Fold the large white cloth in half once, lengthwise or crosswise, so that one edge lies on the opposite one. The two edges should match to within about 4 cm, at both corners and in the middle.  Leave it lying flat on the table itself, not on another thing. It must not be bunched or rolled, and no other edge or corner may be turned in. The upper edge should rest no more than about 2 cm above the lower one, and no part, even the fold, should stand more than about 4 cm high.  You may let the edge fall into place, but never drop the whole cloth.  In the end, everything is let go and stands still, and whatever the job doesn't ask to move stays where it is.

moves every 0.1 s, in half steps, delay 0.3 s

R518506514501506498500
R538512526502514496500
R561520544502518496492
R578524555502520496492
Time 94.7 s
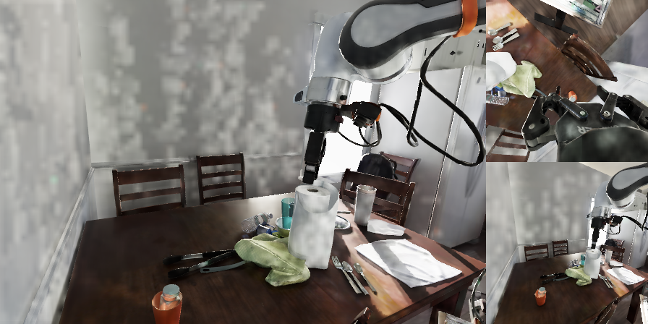C513 R540542382487598488464484408088e646471318

R577522552504520497494
R578524553504518497500
R578524553505516498500
R579526556505516498500
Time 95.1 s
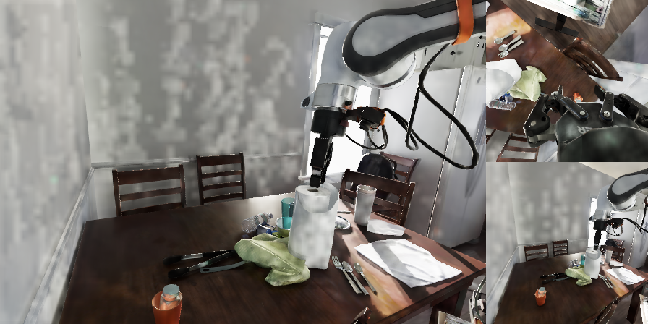C513 R547545387489599488457484411080e646472317

R561520544505510498500
R561522544505510498492
R562524549505510498492
R574528558505512498494
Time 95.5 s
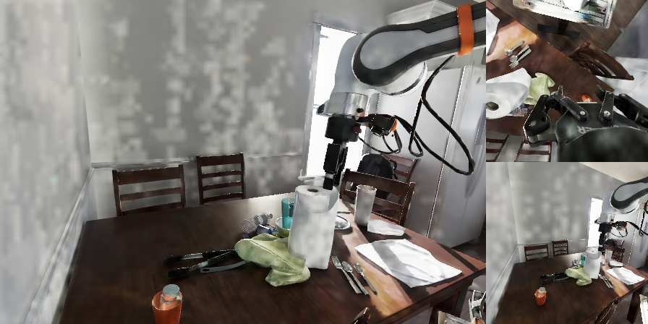C513 R558548395489599489449485415080e648473315

R560522546505508498500
R561524547505508498500
R564526550505508498500
R572530557505510498500
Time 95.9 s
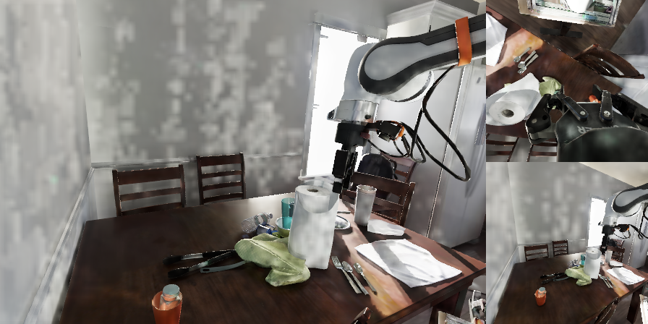C513 R567552401490599491443487419072e649473314

R559524548504508497500
R561526549504508497492
R561530553504508497492
R569536562504510496493
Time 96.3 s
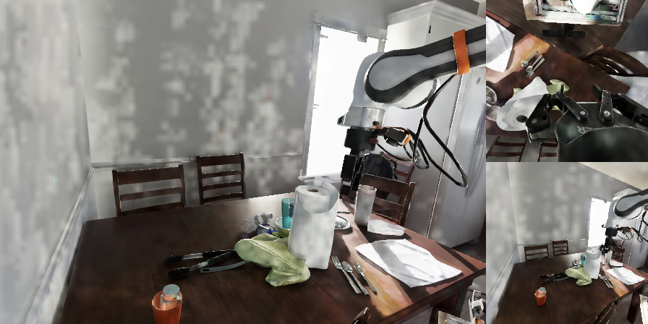C513 R576555407491599492438488422072e649473313

R557530551504508497500
R559534552502508496500
R561536556503508495500
R569540562503510495500
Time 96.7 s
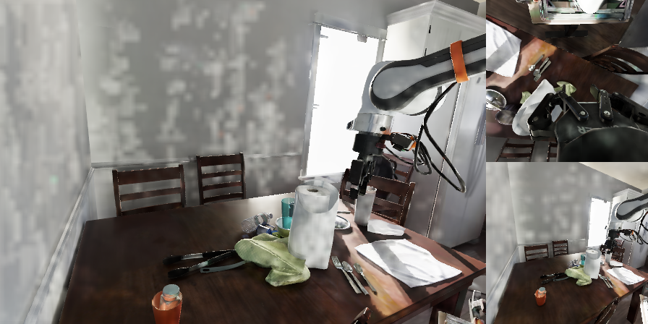C513 R585559414491599494434489426064e648473314

R557534551503508495500
R559536552503508495492
R561538556503508495492
R569542562504510496494
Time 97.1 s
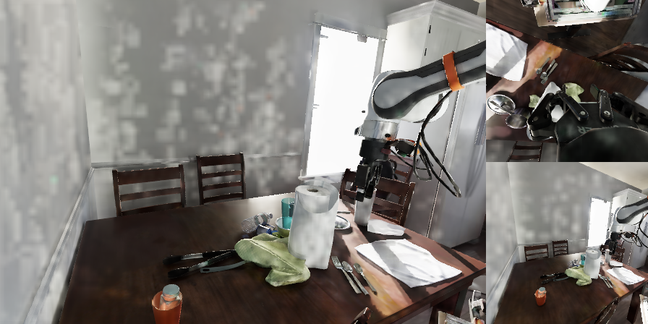C513 R593564420492599495429490430064e646472316

R559534552503508495500
R561536553503508495500
R561540558503508495500
R568544566503510495500
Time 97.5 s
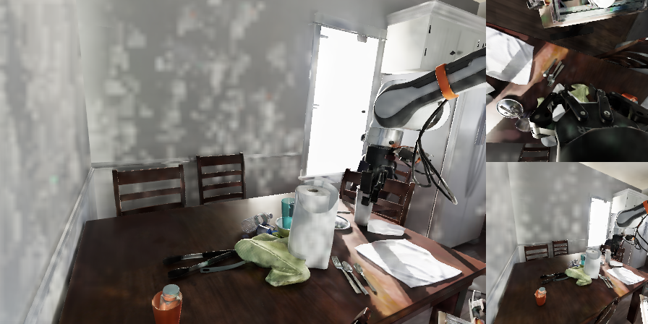C513 R601569426492600496425491434055e643471319

R557536556501508494500
R561538558501508494492
R562540563502508492492
R569546568502510492494
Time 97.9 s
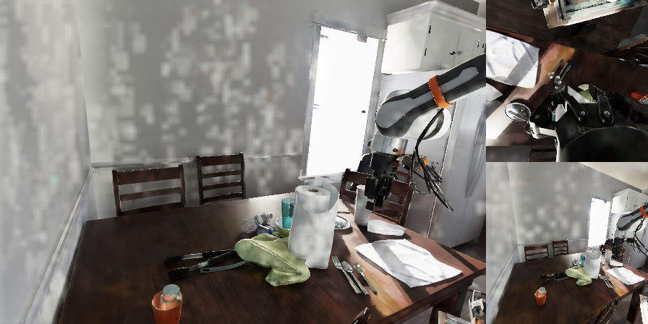C513 R609575432493600497421492439055e641469324

R556538558501508494500
R555542559501508494500
R554548561502510496500
R559556566502512496500
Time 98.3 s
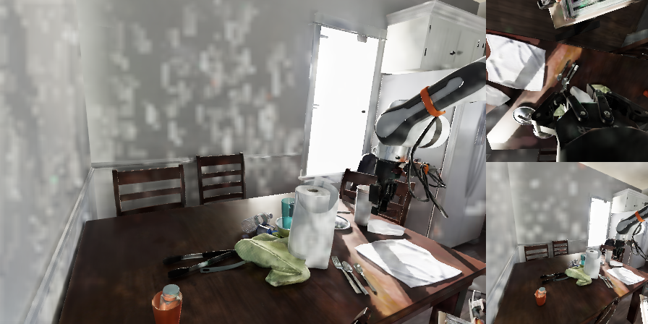C513 R617581438495600498418494443047e637468330

R548546556501510498500
R548550556500510496492
R546556559502510496492
R551564564502512496494
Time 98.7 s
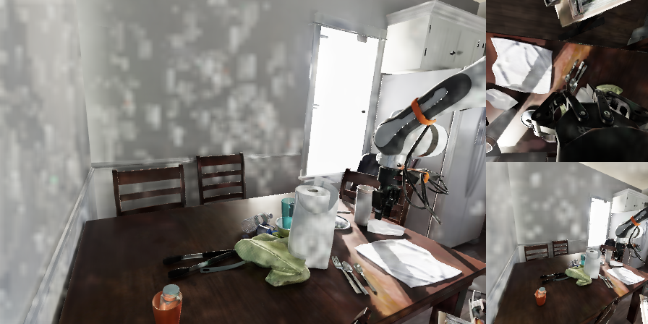C513 R624588444496600499415496448047e633468338

R543554553502510496500
R544560554500510496500
R543566553500510496500
R547576557502512496500
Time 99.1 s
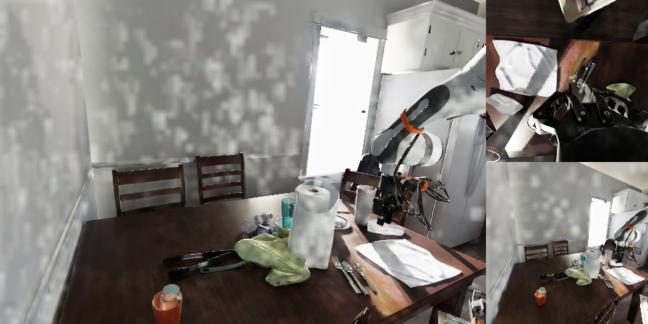C513 R630596449497600500412498453039e628469347

R540562549502508496500
R538568548500504496500
R532574548
R531582549
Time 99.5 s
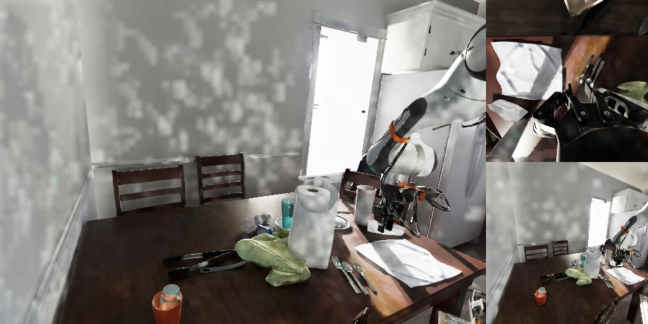C513 R635605454498600500409498458039e622472357

R526570542
R523568539
R517562538
R511556535
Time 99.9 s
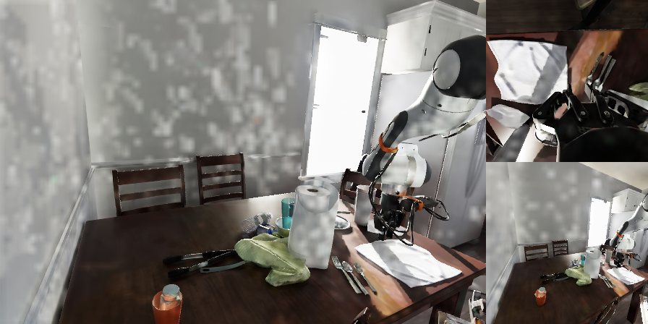C513 R639615458499600499409499460039e616476367

R511550532
R510540530
R509534527
R507528526
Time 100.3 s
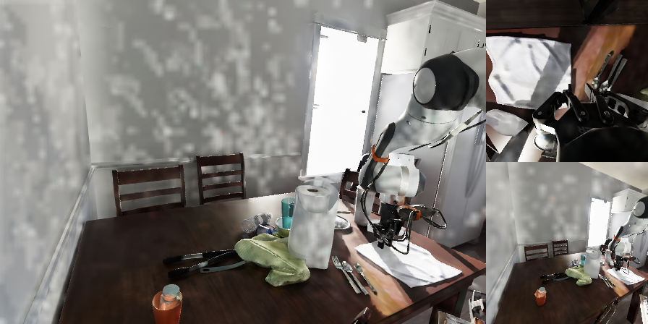C513 R641623460500600499409500459039e614481375

R505524525
R503522524
R504522522
R504522522
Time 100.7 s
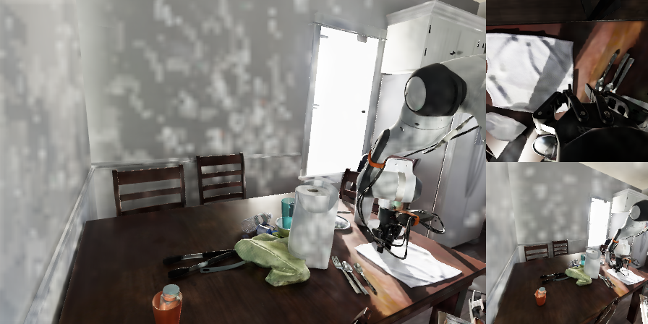C513 R641628461501600498409500459039e613484379

R504518522
R505512521
R505508521
R503504520
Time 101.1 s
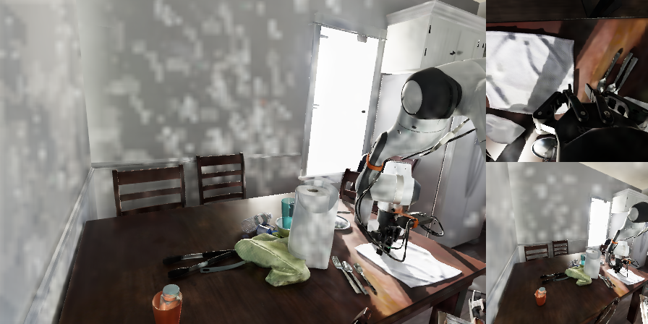C513 R641631461501600498409500459039e612486381

R503504520
R503504520
R503504517
R504504511
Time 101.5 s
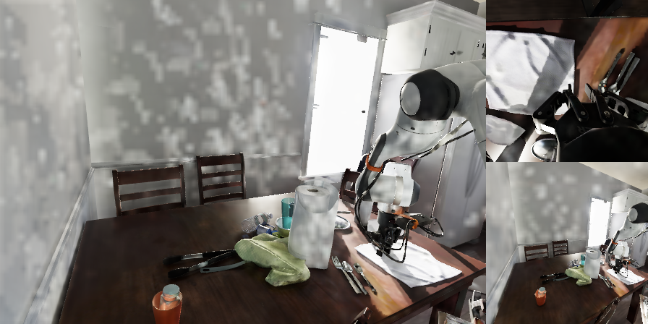C513 R642632461501600498409500459039e612486382

R502502505
hold
hold
hold
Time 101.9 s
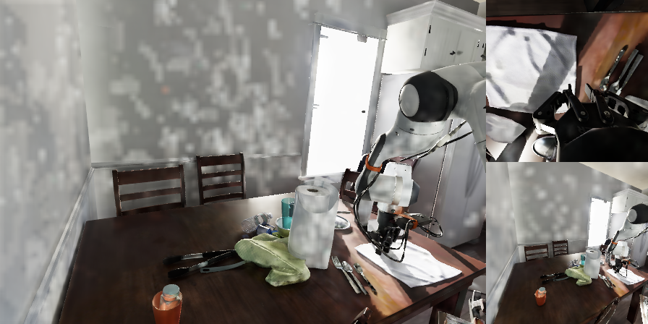C513 R642632463500600500409500459039e612487383

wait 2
R501518503
R504538506
R504558504
R508570506
R508564506
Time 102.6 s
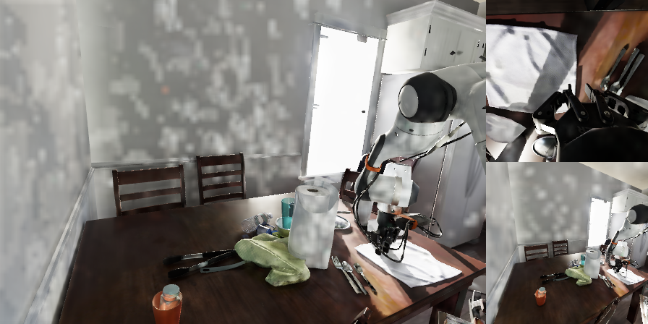C513 R642633464500600500409500459039e612488384

R506554505
R504538506
R503524508
R501514507
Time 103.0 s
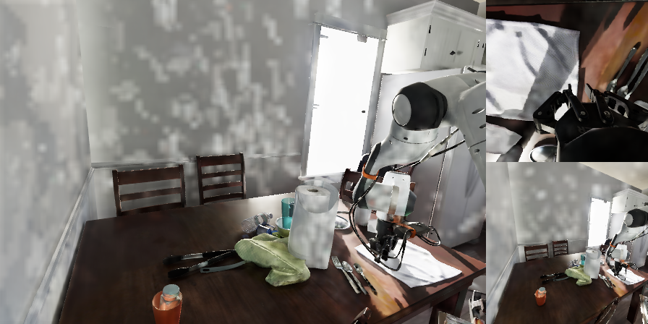C513 R642641464500600500409500459039e613492389

R501506507
R502502505502498501461
R500500504502498501461
R501500503502500501464
